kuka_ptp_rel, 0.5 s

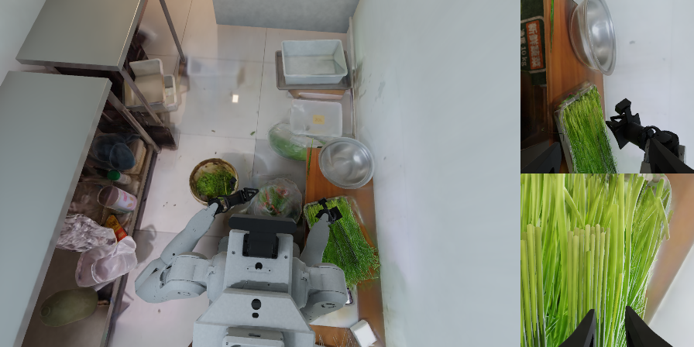R joints 23 7 -16 123 101 -43 72, 330 -404 132, 24 -47 -85, 42 -74 53, 20. L joints -19 38 -17 -129 106 31 -15, 382 46 288, 47 -84 -28, -6 -34 94, 59. Camera 57 7 1490, 34 1 -94, 8 -100 1

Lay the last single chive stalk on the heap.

R: PTP_REL {A1 8.35, A2 -4.01, A3 -4.06, A4 3.67, A5 -30.68, A6 12.64, A7 -17.98}
R: GRIP(21.0)
L: GRIP(59.8)
